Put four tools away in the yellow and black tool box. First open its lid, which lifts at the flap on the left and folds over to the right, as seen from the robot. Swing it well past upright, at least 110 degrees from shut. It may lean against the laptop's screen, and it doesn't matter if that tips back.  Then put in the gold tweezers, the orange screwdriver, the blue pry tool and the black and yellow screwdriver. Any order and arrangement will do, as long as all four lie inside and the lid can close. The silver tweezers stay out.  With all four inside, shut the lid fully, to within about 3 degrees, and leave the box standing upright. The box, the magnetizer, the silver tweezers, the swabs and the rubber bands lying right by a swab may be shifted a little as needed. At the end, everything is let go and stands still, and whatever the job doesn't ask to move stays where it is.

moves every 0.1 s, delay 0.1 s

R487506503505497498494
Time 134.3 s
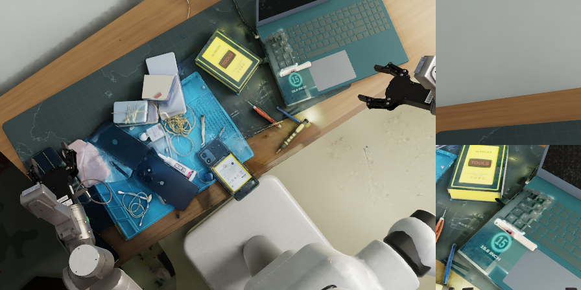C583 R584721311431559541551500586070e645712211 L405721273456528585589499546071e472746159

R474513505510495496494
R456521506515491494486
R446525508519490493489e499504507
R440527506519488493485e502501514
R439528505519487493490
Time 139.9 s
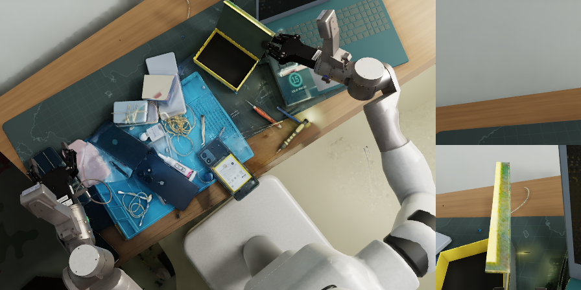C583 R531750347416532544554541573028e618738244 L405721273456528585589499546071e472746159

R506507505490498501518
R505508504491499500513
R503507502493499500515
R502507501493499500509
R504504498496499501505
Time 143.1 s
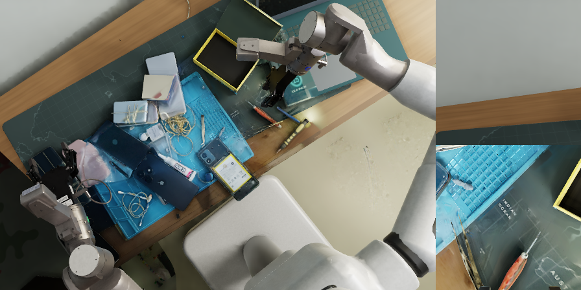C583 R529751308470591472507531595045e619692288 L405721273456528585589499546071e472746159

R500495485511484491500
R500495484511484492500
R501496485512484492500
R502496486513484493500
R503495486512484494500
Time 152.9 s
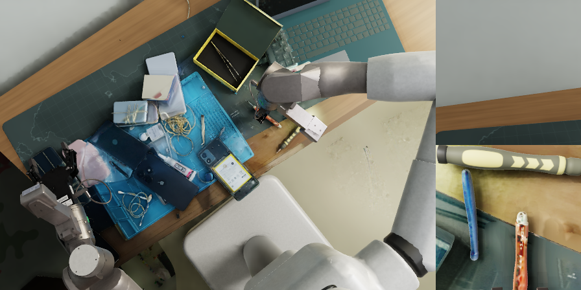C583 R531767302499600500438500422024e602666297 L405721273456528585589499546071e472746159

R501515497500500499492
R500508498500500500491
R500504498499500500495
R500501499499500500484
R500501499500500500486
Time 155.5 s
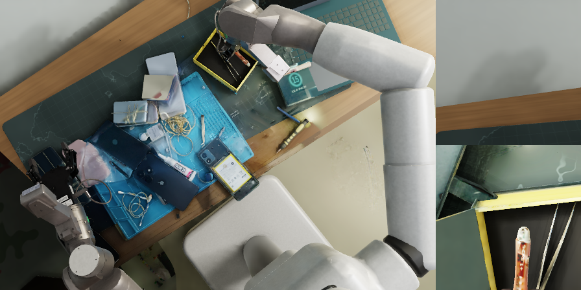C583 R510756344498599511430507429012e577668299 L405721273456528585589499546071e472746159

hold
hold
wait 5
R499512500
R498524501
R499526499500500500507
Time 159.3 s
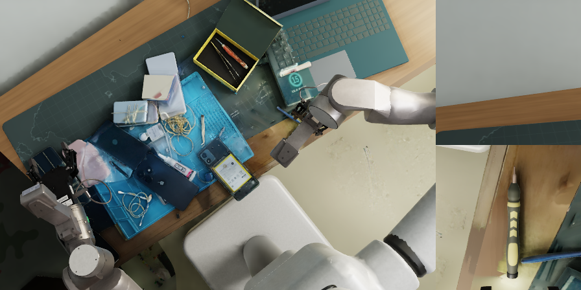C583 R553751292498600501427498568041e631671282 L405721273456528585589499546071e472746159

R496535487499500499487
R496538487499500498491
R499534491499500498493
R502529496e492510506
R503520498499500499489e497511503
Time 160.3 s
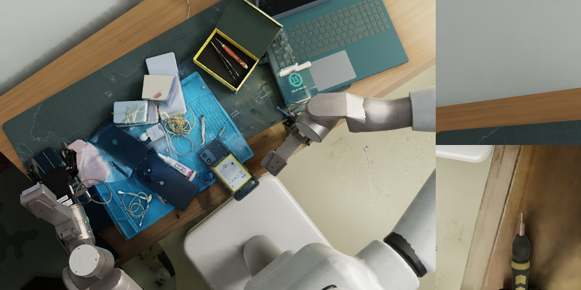C583 R551770288499600500427499569013e626673287 L405721273456528585589499546071e472746159

R500501500500500500488
R500501500500500500488
R500501500500500500488
hold
R499486501500499499490
R498471502500498499490
R492459507502496501490
R491456510502494502490
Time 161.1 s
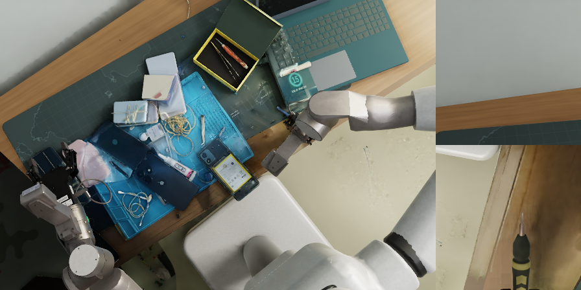C583 R550761288501600499425501566013e625671287 L405721273456528585589499546071e472746159

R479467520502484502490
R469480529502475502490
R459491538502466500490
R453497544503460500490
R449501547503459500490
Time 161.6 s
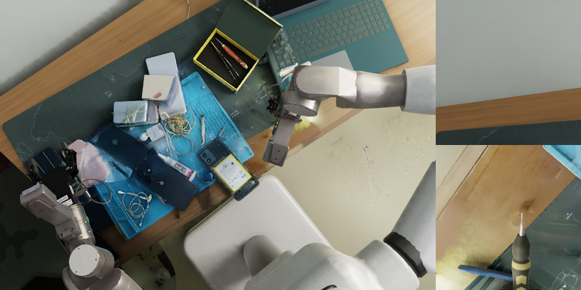C583 R534752303498600501402498521010e613665292 L405721273456528585589499546071e472746159

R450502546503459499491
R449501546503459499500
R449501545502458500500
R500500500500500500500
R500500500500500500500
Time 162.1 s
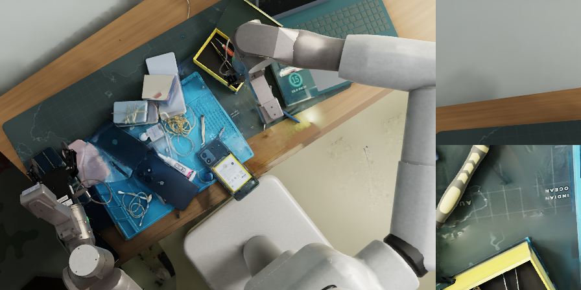C583 R514752321497600504406498466000e589663298 L405721273456528585589499546071e472746159

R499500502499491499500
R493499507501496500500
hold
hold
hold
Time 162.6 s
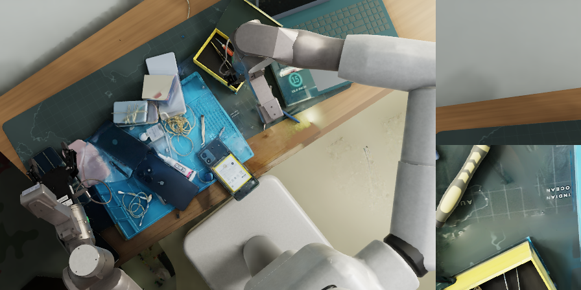C583 R514752321497600503408498460001e591662298 L405721273456528585589499546071e472746159

R506498497499505500514
R513497494499511500514
R518497495499514500528
R519497494499514499519e515488496
R519497494499514499525e513485495
R518495496500514499516
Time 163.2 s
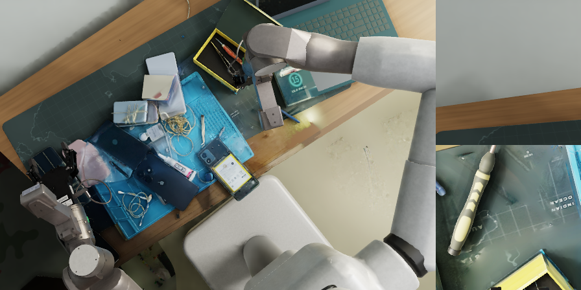C583 R521751317498600502402498481034e597661297 L405721273456528585589499546071e472746159

R523495494499518499510
R528495490499522499500
R526495491499520500500
R521496492499516500500
R512498496499509500500
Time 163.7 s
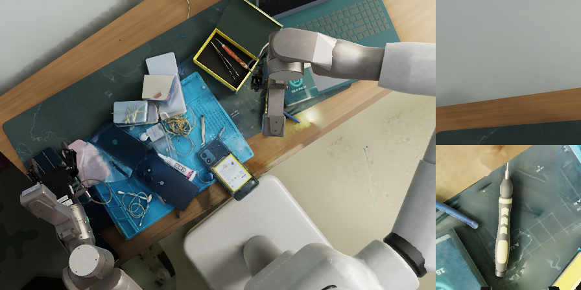C583 R533749314499600500401499515043e606659294 L405721273456528585589499546071e472746159

R504499498
Re499495499
hold
hold
hold
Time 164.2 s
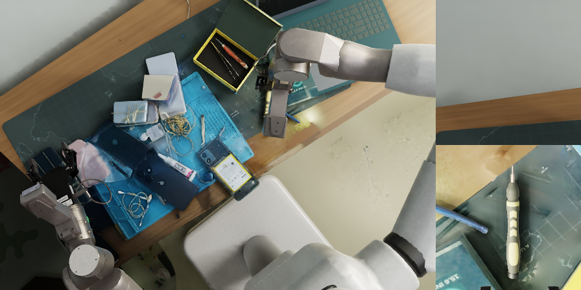C583 R533749313499600500401499517043e608659294 L405721273456528585589499546071e472746159

hold
hold
R500513495500499500490
R500526489500498500490
R501536486499498499483
R501538486499499499489
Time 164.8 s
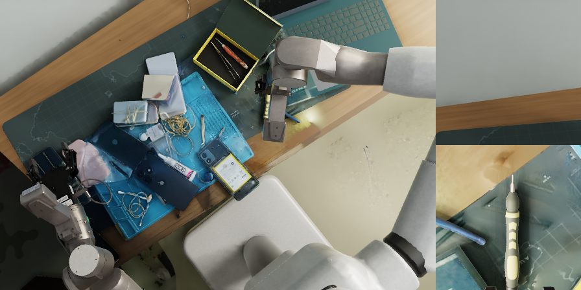C583 R533757311499600500401499515031e607661294 L405721273456528585589499546071e472746159

R502533491500499499492
R502529495e495517504
R501520498499500499493e497516503
R501514498499501499494
R501507500500501500492
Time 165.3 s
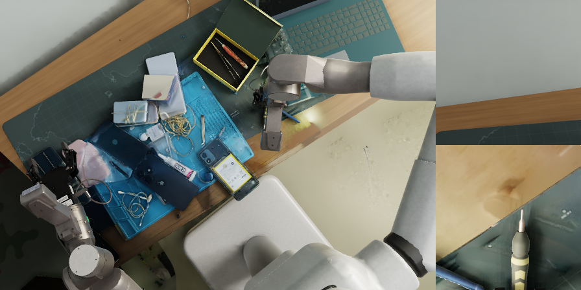C583 R533769308500600500401500514018e604666296 L405721273456528585589499546071e472746159

R499503500500500500495
R500501501500500500483
R500501501500500500485
R500501501500501500488
R500500501500501500488
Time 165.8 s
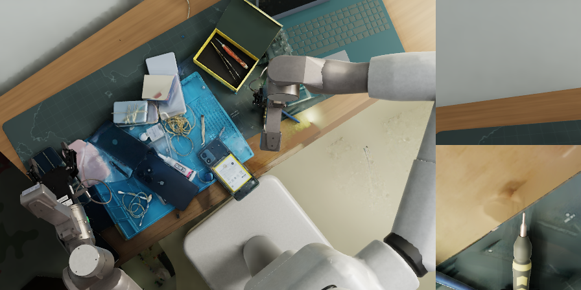C583 R533770308500600500401500514013e604666296 L405721273456528585589499546071e472746159

R500500501500500500488
hold
hold
R499486501
R497471502500499500490
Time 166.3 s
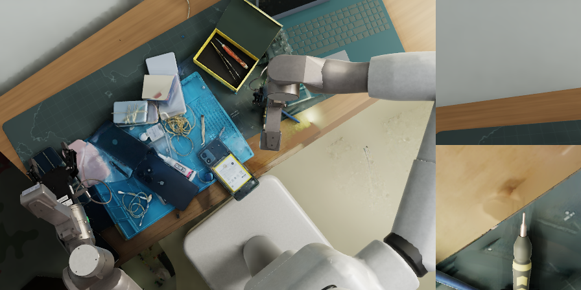C583 R534769308501600499401501514013e604665296 L405721273456528585589499546071e472746159

R492459505501496501490
R490456507501495501490
R478468516501485502490
R467481526502475502490
R456493534503467501490
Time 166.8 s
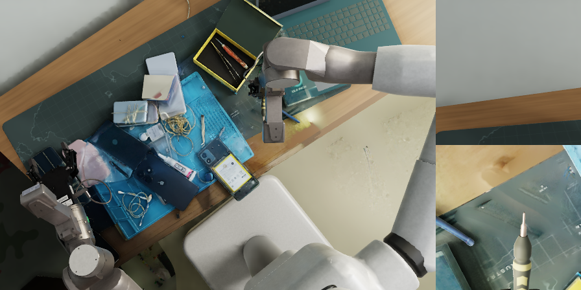C583 R523753316499600501401499484013e596662296 L405721273456528585589499546071e472746159

R449499538503461501490
R451503536503463501490
R456504533502467500490
R464508525501475500490
R469512519501482501490
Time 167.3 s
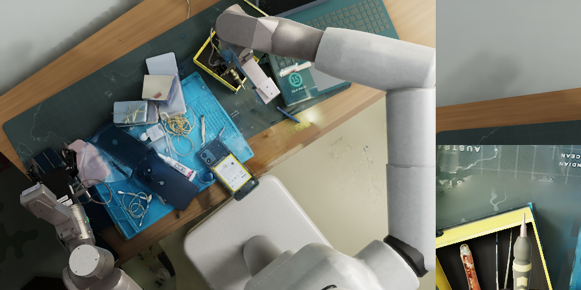C583 R503754332497600504425500434013e576664298 L405721273456528585589499546071e472746159

R483510509500491500490
R494504501e489498497
R500500501
R501498502
R500498501
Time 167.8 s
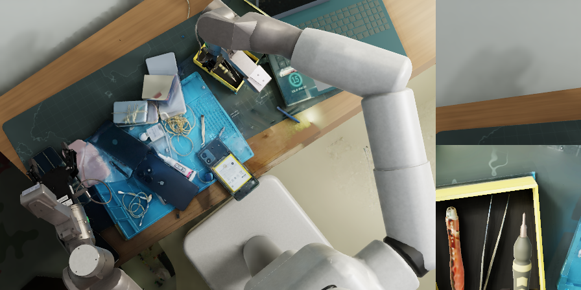C583 R499756334497600504430500428013e568668297 L405721273456528585589499546071e472746159

hold
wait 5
R501512501
R501524501
R501526499499500500507
R500520498
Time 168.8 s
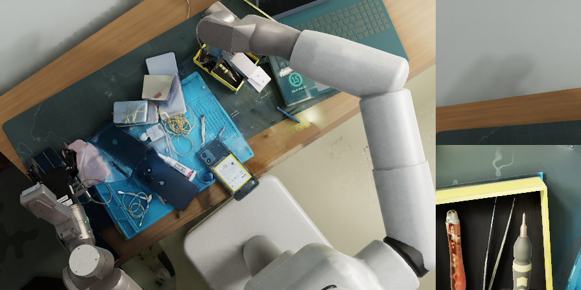C583 R500763335497600504430501428013e567670297 L405721273456528585589499546071e472746159

R499510499499500501514
R499504498499500500507e496494499
Re496492498
hold
hold
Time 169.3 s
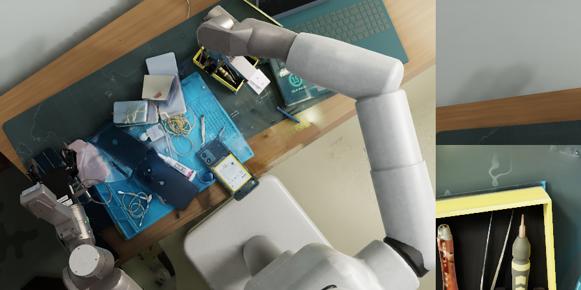C583 R500765334497600503430500428021e566671297 L405721273456528585589499546071e472746159

hold
hold
hold
R500486500
R500471500
R508466496501499501504
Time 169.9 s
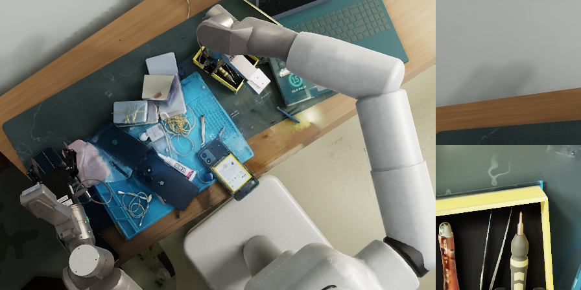C583 R499760333497600502430500428021e569668297 L405721273456528585589499546071e472746159

R518470491
R537481479500497499516
R549489470499495498514
R556494465498495498516
R555494465498495499509
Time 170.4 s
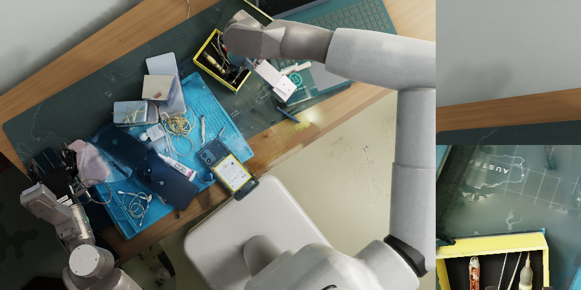C583 R518752322499600502435501424039e588659297 L405721273456528585589499546071e472746159

R553494465499496500505
R553495465499496500500
R541496471499496499500e548511488
R530496479499497500500e536514490
R513498488
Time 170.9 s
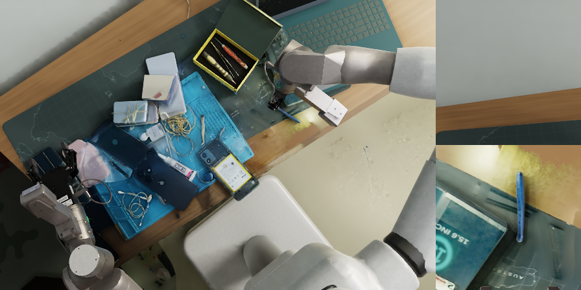C583 R541750307500600500440500420043e611659293 L405721273456528585589499546071e472746159

R504499496
hold
hold
hold
R507511495500500500487
R514523489500500499487
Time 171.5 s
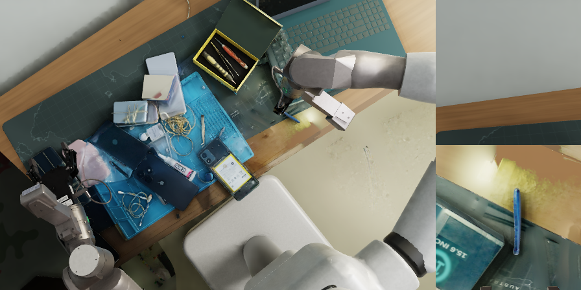C583 R542751306499600501441501420039e616662291 L405721273456528585589499546071e472746159

R517532484498499499477
R517534484498499500484
R511533488499500500490
R505530492
R502522496499500500494e498512502
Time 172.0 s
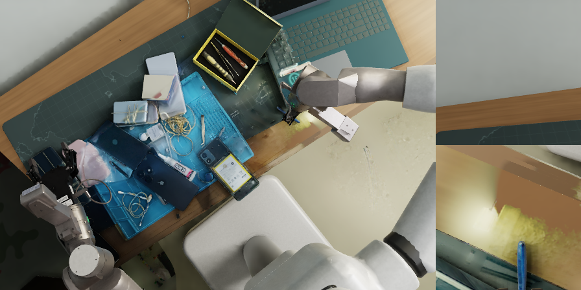C583 R548767301500600501441500419017e620668290 L405721273456528585589499546071e472746159

R501515498499500500494e498510502
R500508499499500500494
R500503499
R499501500500500500490
R499500500500500500491
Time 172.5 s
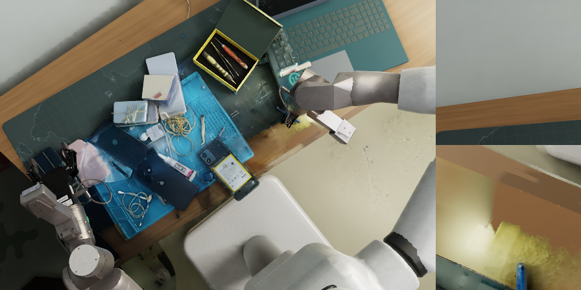C583 R549771301500600500441500419007e619670291 L405721273456528585589499546071e472746159

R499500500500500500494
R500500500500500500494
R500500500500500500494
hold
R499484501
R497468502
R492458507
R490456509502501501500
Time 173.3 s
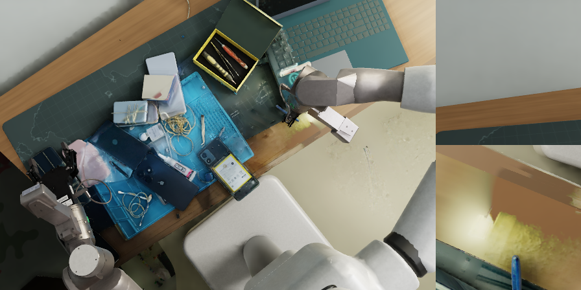C583 R548761301501600499441499419000e619668291 L405721273456528585589499546071e472746159

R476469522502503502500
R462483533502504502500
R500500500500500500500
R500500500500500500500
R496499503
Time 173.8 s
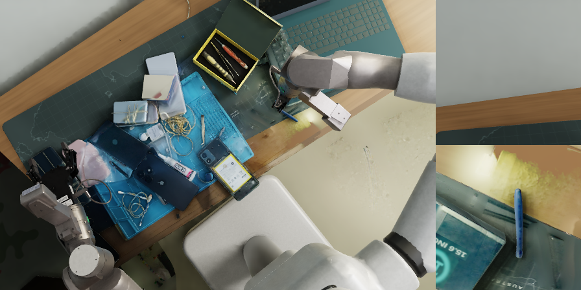C583 R542753306499600499438499421000e614663292 L405721273456528585589499546071e472746159

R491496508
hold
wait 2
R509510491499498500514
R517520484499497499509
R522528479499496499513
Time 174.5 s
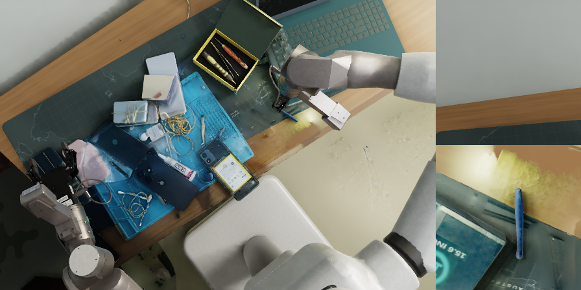C583 R542756306499600501440500420009e615665292 L405721273456528585589499546071e472746159

R522530479499496499506
R515529485
R506527492
R502521497
R501514498
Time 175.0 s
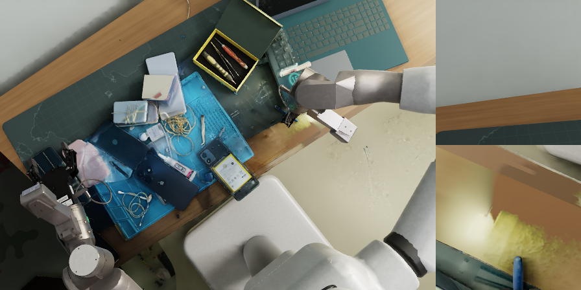C583 R548769300500600500443500418014e619670291 L405721273456528585589499546071e472746159

R500507500500500499495
R500503500500500500495
R501502500500500500488
R502501500500500500491
R501501500500500500495
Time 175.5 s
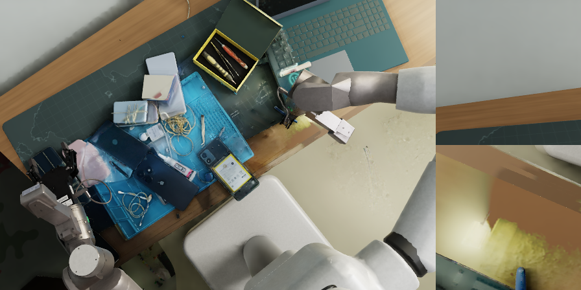C583 R548771300500600500443500418006e619671291 L405721273456528585589499546071e472746159

R501501500500500500495
R501501500500500500495
hold
R500485501
R498469502
R492458507
R490456509501501501495
R476468521502503501495
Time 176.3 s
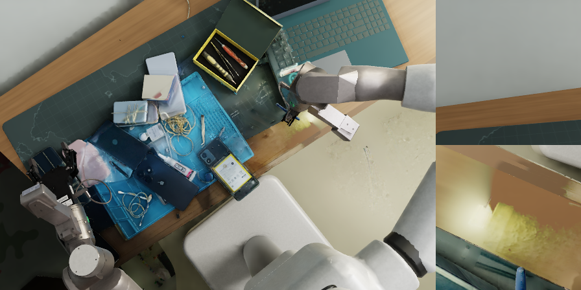C583 R546757301500600498442499419006e616667291 L405721273456528585589499546071e472746159

R463481533503505501495
R452492539502507501495
R447499542502507501495
R445502544502507501495e443508514
R445502543501507501495e442513510
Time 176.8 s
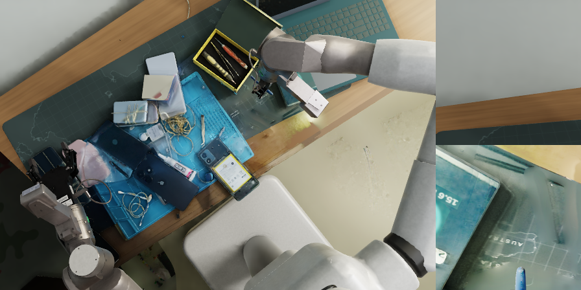C583 R524752321498600502433500426006e596662297 L405721273456528585589499546071e472746159

R448505539501507502495
R451506536501507501495
R461509529500505500495
R468511522500504501495
R485508512e473500494
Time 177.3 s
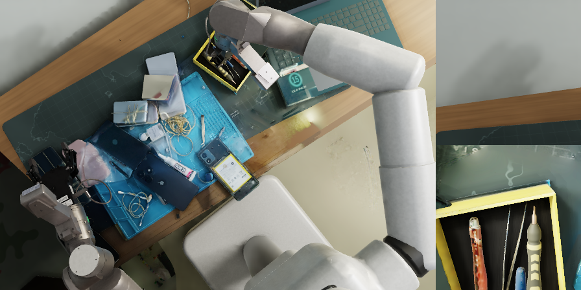C583 R501756337496600502425498434006e571667298 L405721273456528585589499546071e472746159

R498502506
R501499502
hold
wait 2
R499508500
R499517500501499500495
